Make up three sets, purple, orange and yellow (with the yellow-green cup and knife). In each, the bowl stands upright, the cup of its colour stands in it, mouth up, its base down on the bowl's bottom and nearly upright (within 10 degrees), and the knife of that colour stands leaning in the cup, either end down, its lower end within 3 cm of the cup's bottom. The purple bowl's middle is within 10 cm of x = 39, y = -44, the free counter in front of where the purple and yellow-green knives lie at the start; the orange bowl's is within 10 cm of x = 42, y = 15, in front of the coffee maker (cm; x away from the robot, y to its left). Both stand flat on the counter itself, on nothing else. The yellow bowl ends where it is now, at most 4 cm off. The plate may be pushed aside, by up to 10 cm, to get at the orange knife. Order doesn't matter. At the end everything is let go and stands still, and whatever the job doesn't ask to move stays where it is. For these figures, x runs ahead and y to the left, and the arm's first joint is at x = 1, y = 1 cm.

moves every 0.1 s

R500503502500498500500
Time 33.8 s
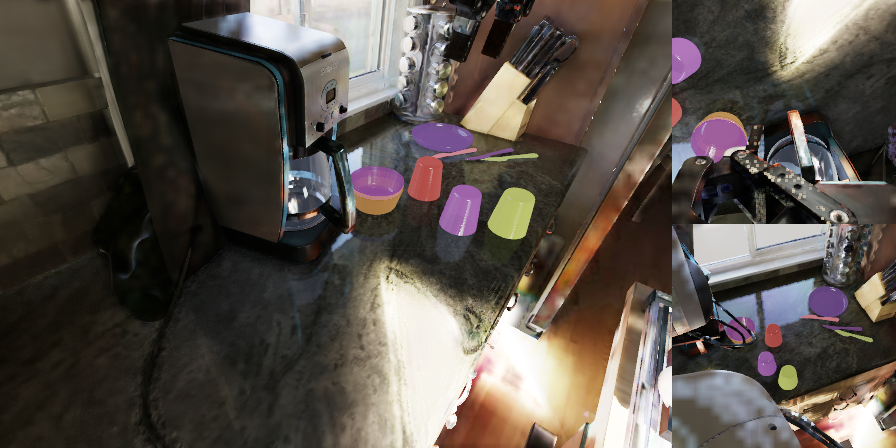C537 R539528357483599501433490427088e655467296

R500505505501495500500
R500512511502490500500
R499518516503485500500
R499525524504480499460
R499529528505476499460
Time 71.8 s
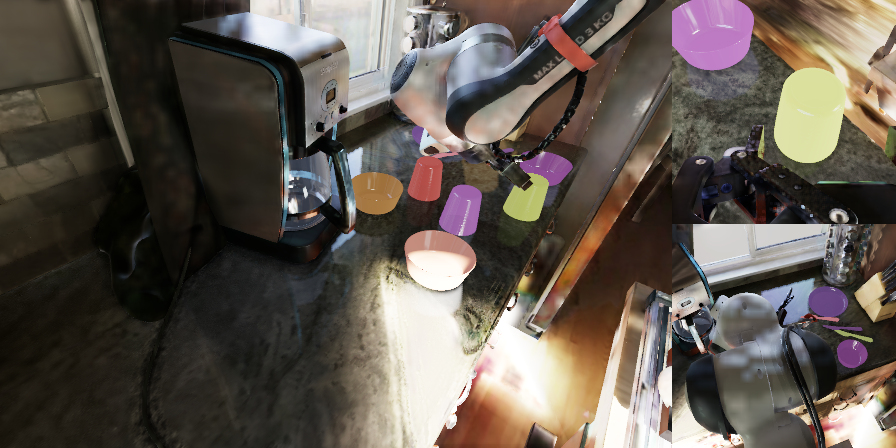C537 R596592409578560517521500402088e613474339

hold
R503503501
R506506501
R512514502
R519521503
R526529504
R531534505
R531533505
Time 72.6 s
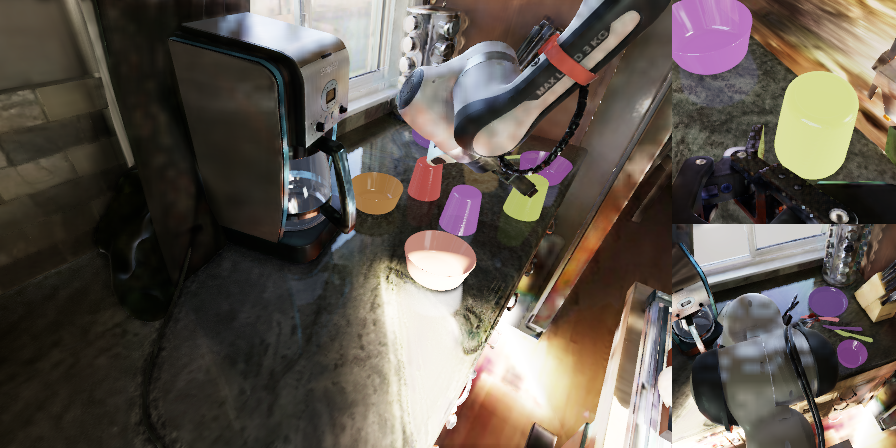C537 R603598411580558516521500402088e613475342

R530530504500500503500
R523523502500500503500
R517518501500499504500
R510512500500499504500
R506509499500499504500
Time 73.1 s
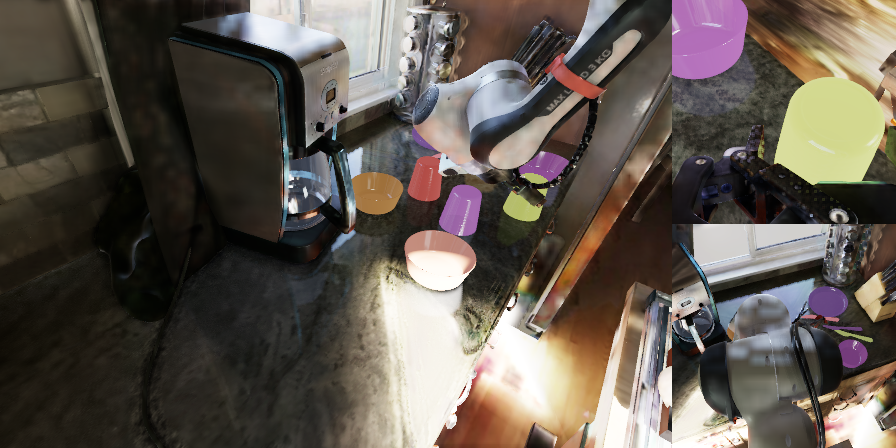C537 R610604412580558516520500402088e613476344

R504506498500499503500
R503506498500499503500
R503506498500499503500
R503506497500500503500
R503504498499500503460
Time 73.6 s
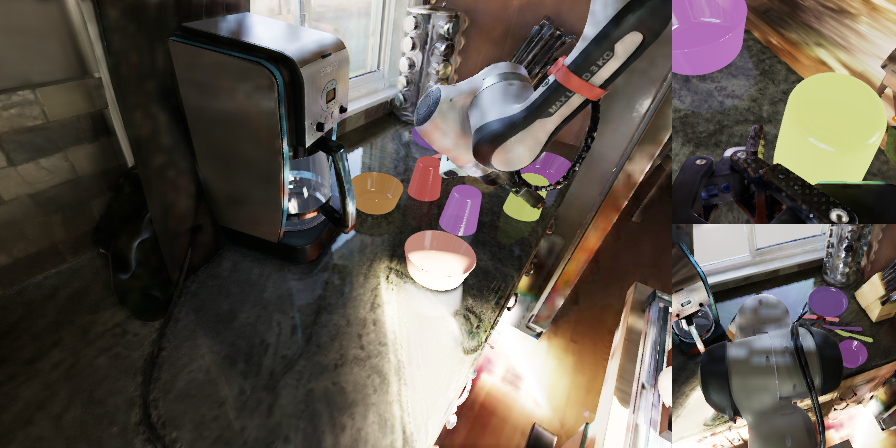C537 R610606412579559517521500402087e614476344

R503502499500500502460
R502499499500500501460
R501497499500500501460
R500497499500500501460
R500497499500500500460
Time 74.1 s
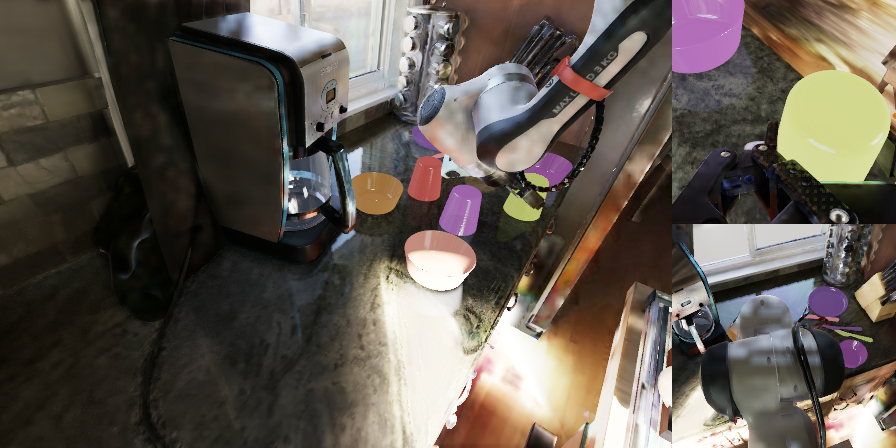C537 R610606412578561516521500402068e614476344

R500497499500500500460
hold
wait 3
R499498500
R499495501499500501490
R497489503497500505490
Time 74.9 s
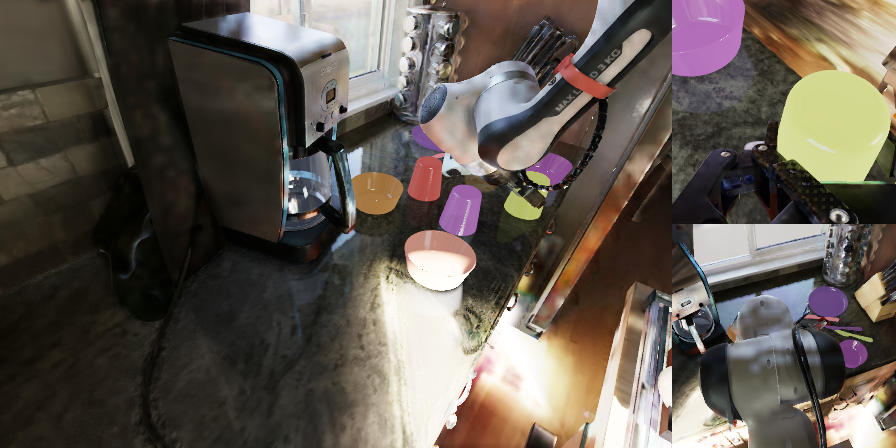C537 R610605412577561517521501402068e615475343

R496484505496499509490
R494479508494499515490
R493477509492500519490
R493479511491499523490
R492482511491499525490
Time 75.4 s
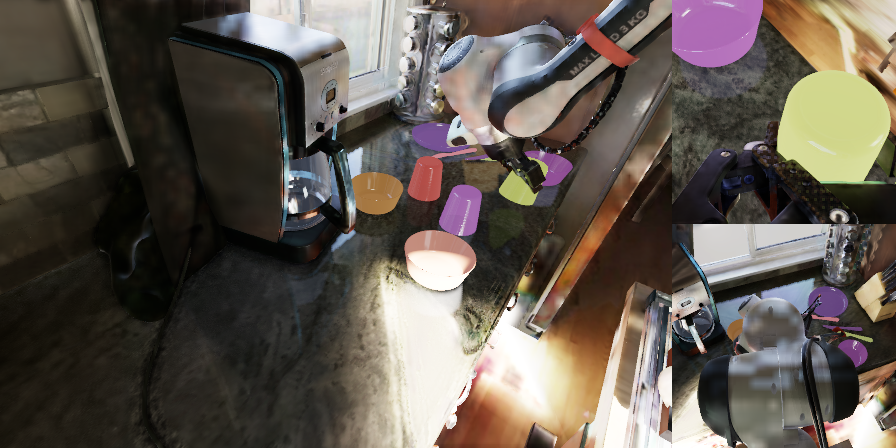C537 R607599416563576512521498402068e622470337

R492488512490498526490
R491492511490498527490
R489496512490498527490
R489499512491498526490
R488501513491497526490
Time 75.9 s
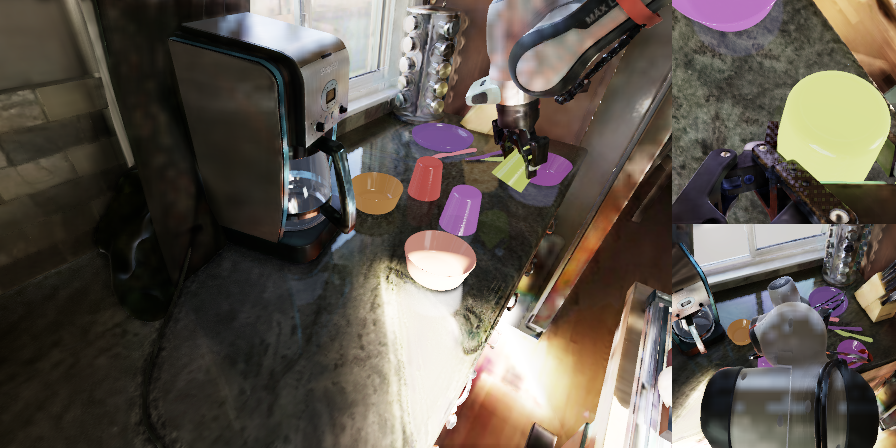C537 R604595422534594503524495403068e628468331

R487503513492497526490
R487504514492497526490
R487504515492497526490
R486504517492497527490
R485504519492497527490
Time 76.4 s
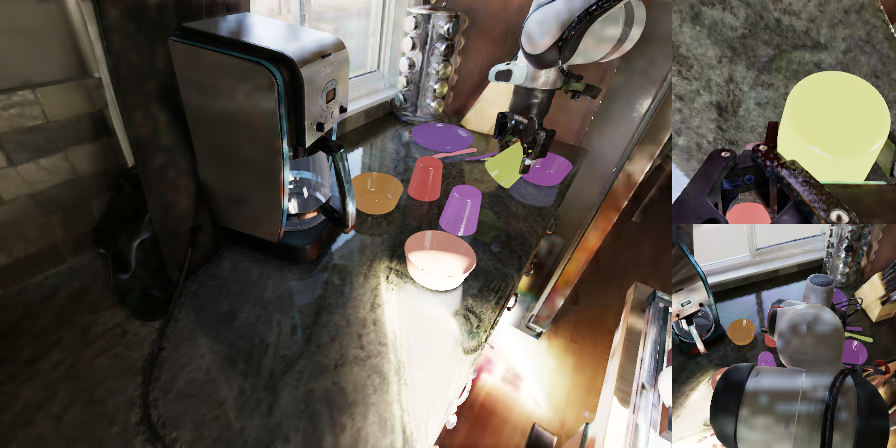C537 R600595425500600494528494404068e631468333

R484506522492497527490
R484509523492496526490
R483513523491496526490
R482515522491496527490
R481517523491496528490
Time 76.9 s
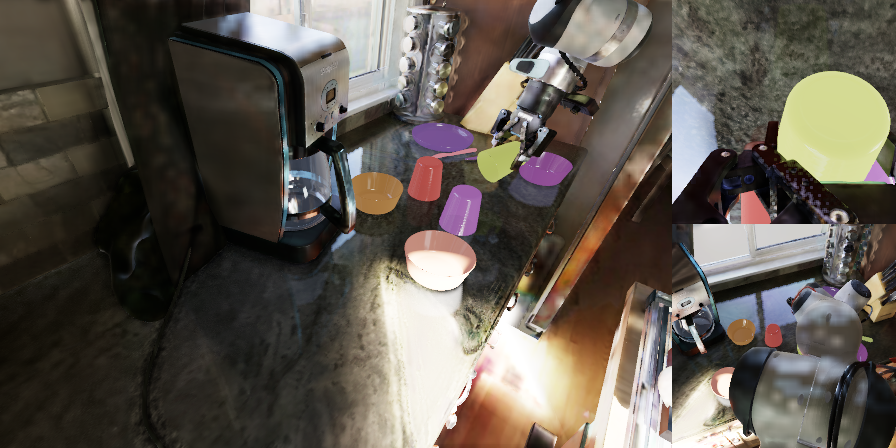C537 R597597431467594487530497405068e632470340

R481519523491495528490
R481522522491495526490
R482523521492496524490
R482521519494496520490
R483519516495497516490
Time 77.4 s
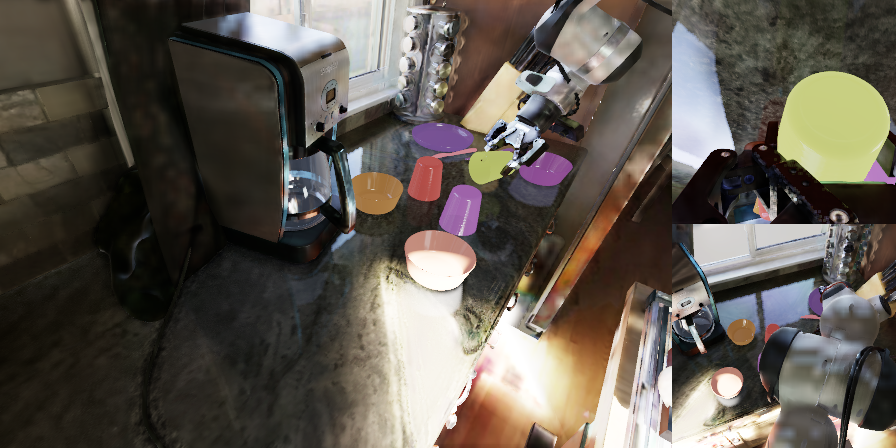C537 R594603436445581480533499406068e634477353

R484515513496497513490
R484512510497497511490
R485511509497497511490
R486508507497497509490
R488509506497498508490
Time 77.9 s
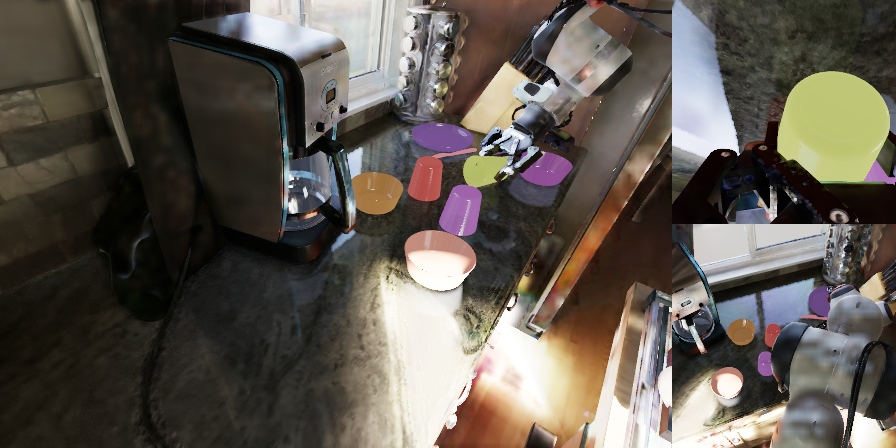C537 R593607438439576478534500406068e634481360

R488510506498498507490
R489508505498498507490
R489506504498498506490
R489504504498498506490
R489502504498498505490
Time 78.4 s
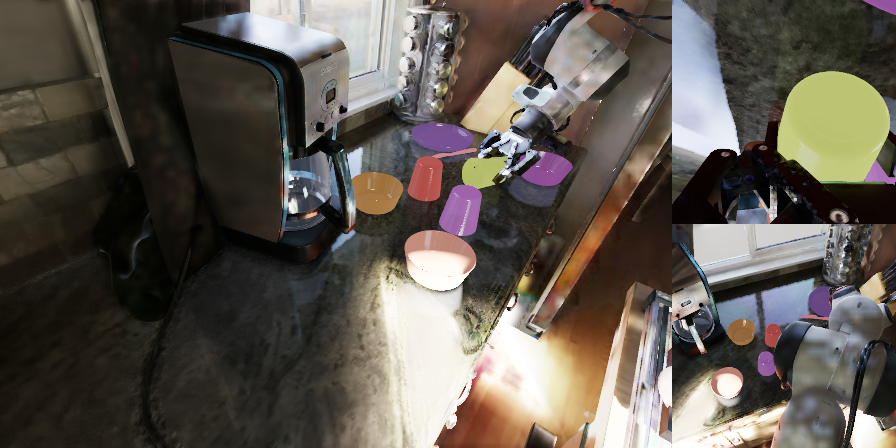C537 R593609438438575477534500406068e635482361

R489502504498498505490
R490502504498498505490
R492503504498498504490
R495504503499499503520
R498503502499500502520
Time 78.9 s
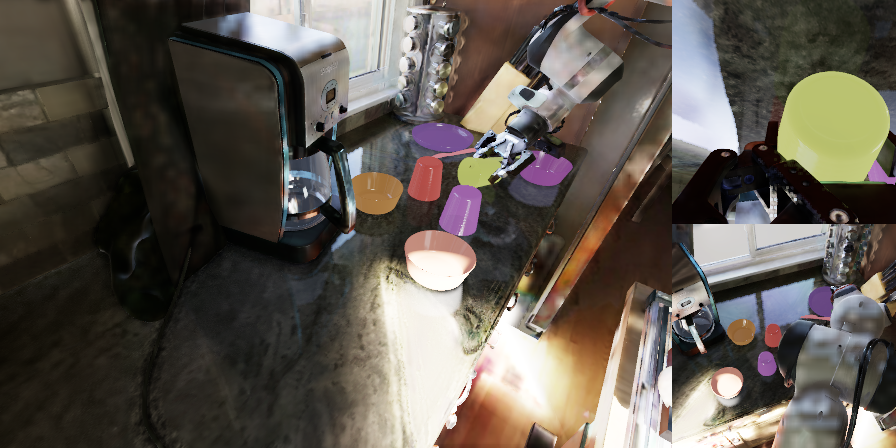C537 R590609439435572475536500407071e635484364

R499501500500500501520
R500499499500500500513
R500498499
R500498499
R500498498
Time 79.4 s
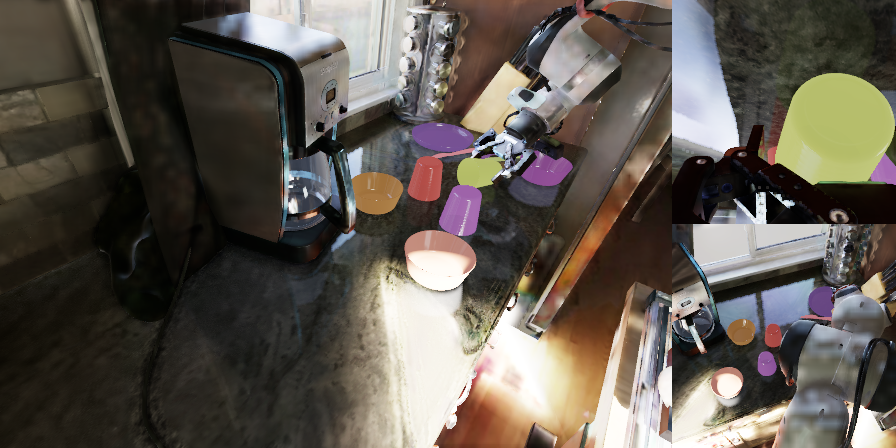C537 R590609440434571475536500407088e635485365

R501498498
R501498498
R501498498
R501498498
R501498498
R501499498
R501499497
R501500497
R501500497
R501501497
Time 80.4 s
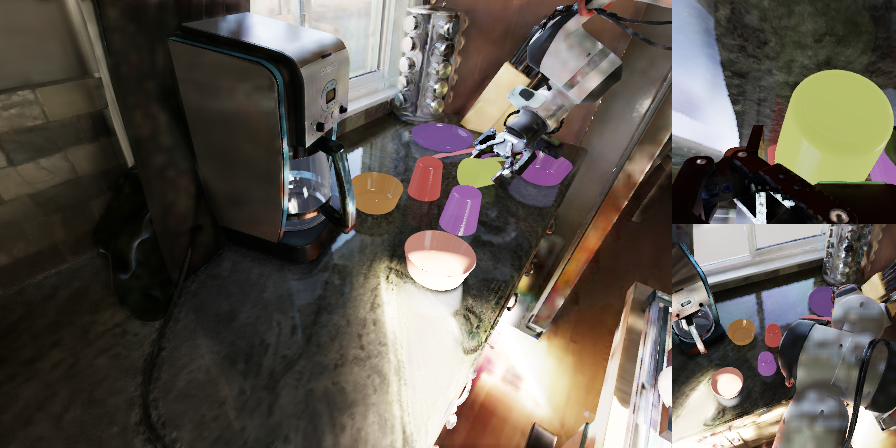C537 R590609439434571475536500407088e635485364

R501501498
hold
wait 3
R501501501501500497500
R501501501502500495500
R500501501504500490500
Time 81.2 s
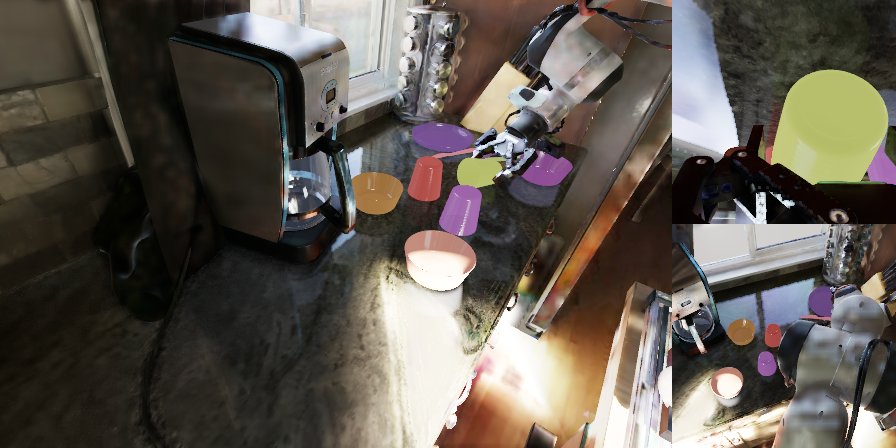C537 R590609439436572475536500407088e634484363

R499501500505500486500
R498501499507500481500
R498500498508500478500
R498499498510500476500
R499499498510500476500
